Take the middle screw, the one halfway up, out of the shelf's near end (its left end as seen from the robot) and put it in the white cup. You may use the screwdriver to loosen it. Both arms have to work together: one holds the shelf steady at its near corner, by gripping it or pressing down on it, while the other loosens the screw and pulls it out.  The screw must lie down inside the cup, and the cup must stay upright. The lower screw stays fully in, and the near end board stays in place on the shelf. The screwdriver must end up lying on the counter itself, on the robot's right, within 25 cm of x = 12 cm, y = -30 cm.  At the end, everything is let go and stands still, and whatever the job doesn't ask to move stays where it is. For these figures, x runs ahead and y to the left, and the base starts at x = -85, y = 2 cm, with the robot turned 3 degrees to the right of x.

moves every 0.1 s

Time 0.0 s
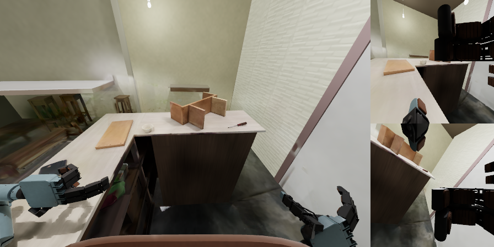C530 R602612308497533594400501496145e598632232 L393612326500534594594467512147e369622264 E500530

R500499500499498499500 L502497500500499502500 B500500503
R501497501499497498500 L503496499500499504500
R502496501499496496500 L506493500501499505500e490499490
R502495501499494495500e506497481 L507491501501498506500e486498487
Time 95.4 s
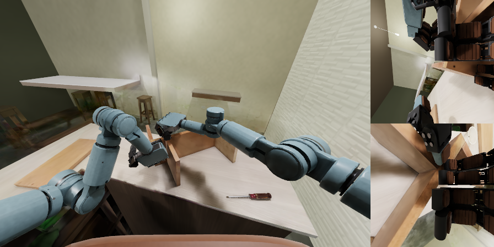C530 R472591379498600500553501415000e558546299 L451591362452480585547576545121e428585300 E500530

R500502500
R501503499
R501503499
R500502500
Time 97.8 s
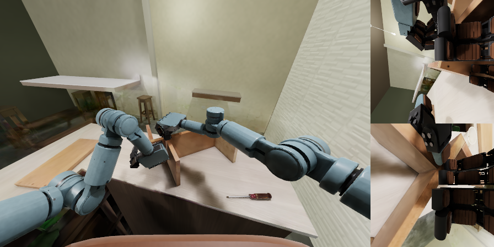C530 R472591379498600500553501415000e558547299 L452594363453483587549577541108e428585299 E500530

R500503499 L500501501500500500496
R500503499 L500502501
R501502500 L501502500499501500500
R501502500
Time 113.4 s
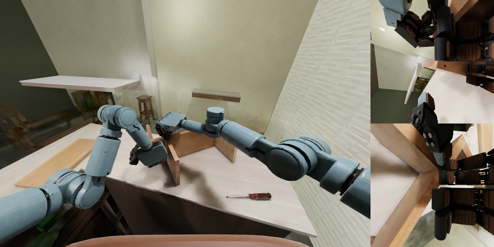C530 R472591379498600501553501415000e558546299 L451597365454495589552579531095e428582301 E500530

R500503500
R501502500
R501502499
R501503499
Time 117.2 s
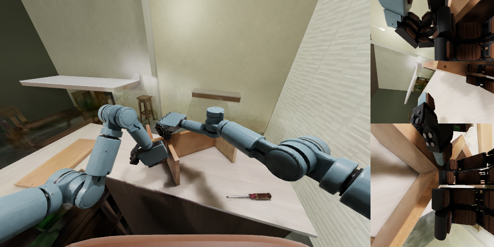C530 R472591379498600500553501415000e558547299 L451597365454495589552579531095e428581301 E500530

R501503499
R501502499
R501502500
R501503500
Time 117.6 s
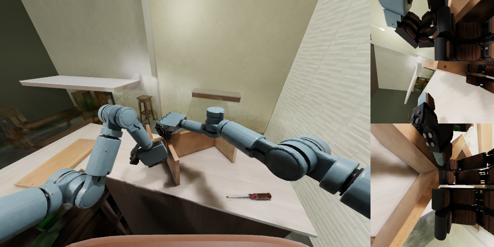C530 R472591379498600500553501415000e558547299 L451597365454495589552579531095e428581301 E500530

R500503499
R500502499
R501502500 L501499501
R501502500 L502499501
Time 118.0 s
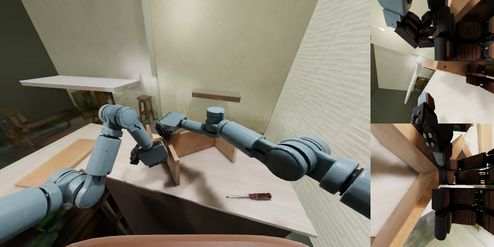C530 R472591379498600500553501415000e558547299 L451597365454495589552579531095e428581301 E500530

R501502500
R501503499
R500503499
R500502500
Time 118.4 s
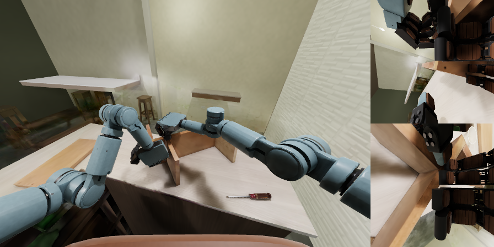C530 R472591379498600500553501415000e558547299 L452597365454495589552579531095e428581301 E500530

R501503500
R501503500
R500502499
R501502499
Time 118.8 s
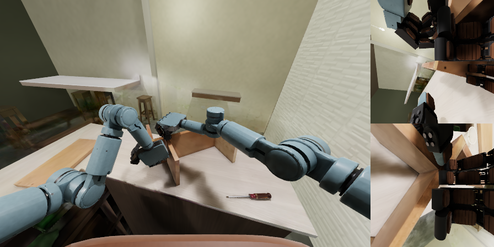C530 R472591379498600501553501415000e558547299 L452597365454495589552579531095e428581301 E500530

R501503500
R501503500
R501503500
R501502499
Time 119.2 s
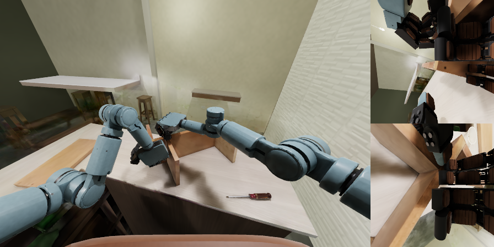C530 R472591379498600501553501415000e558547299 L452597365454495589552579531095e428581301 E500530

R500502499 L500500501501503501500
R500503500 L499500501502507501500
R501503500 L498500501501507501500
R501502500 L498501501501507501500
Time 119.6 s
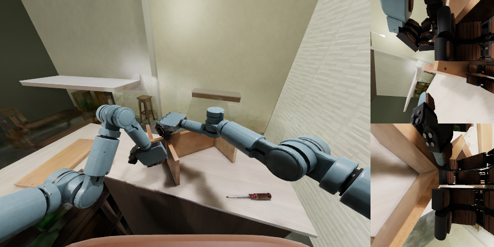C530 R472591379498600500553501415000e558547299 L452596366463493593554579528095e426582302 E500530

R501502499 L499500501502507501500
R501503499 L499500501502507501500
R500503500 L499501501501504500500
R500502500
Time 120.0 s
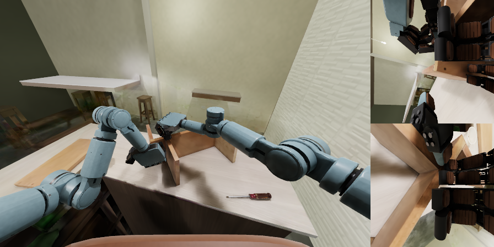C530 R472591380498600500553501415000e558547299 L452596366471491595556579525095e424584302 E500530

R501502499
R501503499
R501503500
R500502500
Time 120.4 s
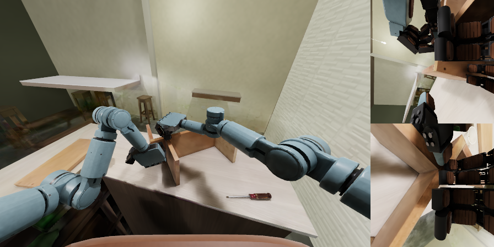C530 R472591380498600500553501415000e558547299 L452596366471491595556579525095e424584302 E500530

R500502499
R501503499
R501503500
R501502500
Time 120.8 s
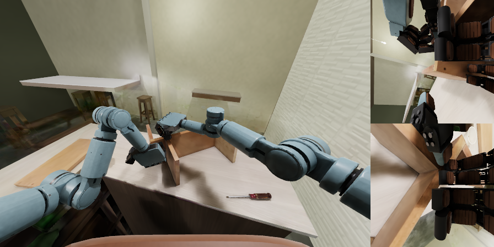C530 R472591380498600500553501415000e558547299 L452596366471491595556579525095e424584302 E500530

R501502499
R500503499
R500503500
R501503500
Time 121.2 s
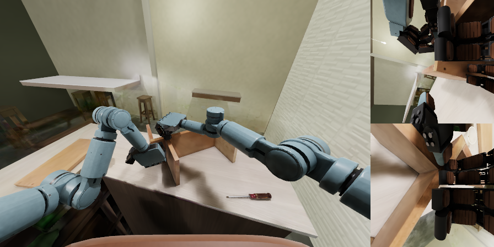C530 R472591380498600500553501415000e558547299 L452596366471491595556579525095e424584302 E500530

R501503499
R501502499
R501502500
R500503500
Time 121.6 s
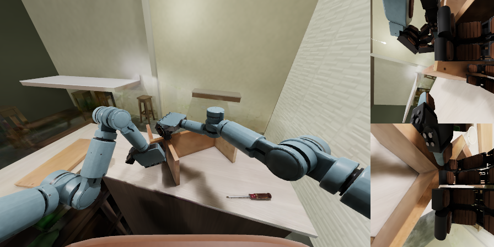C530 R472591380498600500553501415000e558547299 L452596366471491595556579525095e424584302 E500530

R500503499
R501502499
R501502499
R501503500
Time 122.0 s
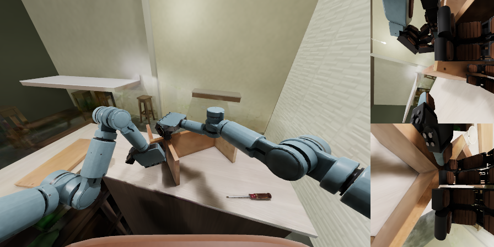C530 R472591380498600501553502415000e558546299 L452596366471491595556579525095e424584302 E500530

R500503500
R500502499
R501502500
R501503500
